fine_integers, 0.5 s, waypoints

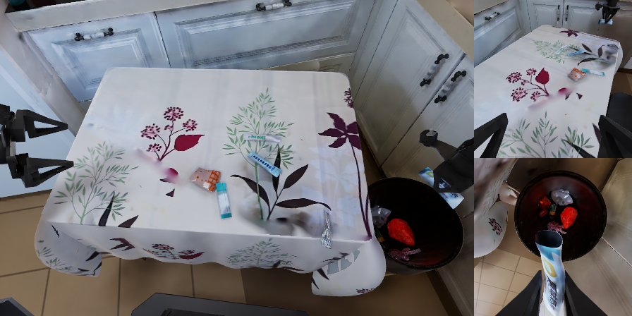R 564 -492 45, -1 0 -100, 65 -76 0, 22. L 502 333 195, 46 -79 -42, -87 -50 0, 99. Base. Camera 209 -77 677, 52 9 -85, 12 -99 -4
56362,-49174,4526,29488,10803,-98,2221,50182,33308,19506,19650,-11362,12650,9938,0,0,0

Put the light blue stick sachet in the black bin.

56813,-48589,5666,29430,10957,214,4932,50180,33293,19526,19634,-11368,12662,9938,0,0,0
